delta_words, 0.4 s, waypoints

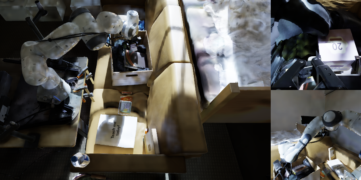R -22 1153 1003, -1 100 -1, 97 1 24, 51. Camera 1063, 0 89 46, 100 0 0

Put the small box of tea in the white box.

R right 0 tipaway 1 open 18
